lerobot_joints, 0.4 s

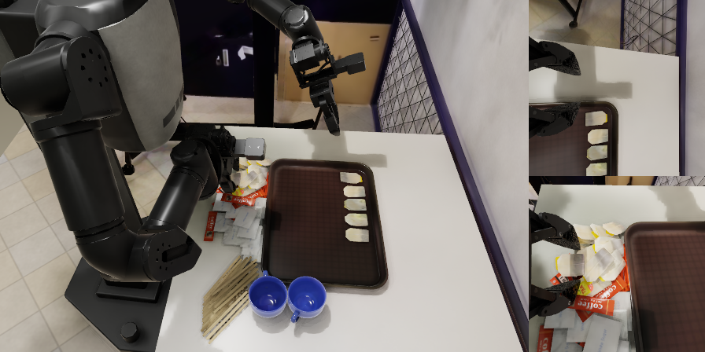R joints -26 -33 82 -123 -105 3 -70, 193 65 39, 16 34 -92, -1 -94 -35, 53. L joints -50 57 -64 -108 120 33 65, 474 224 123, 42 2 -91, 3 -100 0, 47. Camera 360 -681 886, -7 67 -74, 99 11 0
{"right_j1.pos": -25.6, "right_j2.pos": -33.5, "right_j3.pos": 82.2, "right_j4.pos": -123.1, "right_j5.pos": -105.3, "right_j6.pos": 2.6, "right_j7.pos": -69.7, "right_grip.pos": 57, "left_j1.pos": -50.2, "left_j2.pos": 57.2, "left_j3.pos": -64.3, "left_j4.pos": -108.1, "left_j5.pos": 120.5, "left_j6.pos": 32.7, "left_j7.pos": 65.2, "left_grip.pos": 51}

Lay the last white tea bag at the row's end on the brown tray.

{"right_j1.pos": -25.5, "right_j2.pos": -33.5, "right_j3.pos": 82.2, "right_j4.pos": -123.1, "right_j5.pos": -105.0, "right_j6.pos": 2.6, "right_j7.pos": -69.4, "right_grip.pos": 33, "left_j1.pos": -50.2, "left_j2.pos": 57.2, "left_j3.pos": -64.3, "left_j4.pos": -108.1, "left_j5.pos": 120.5, "left_j6.pos": 32.7, "left_j7.pos": 65.2, "left_grip.pos": 51}
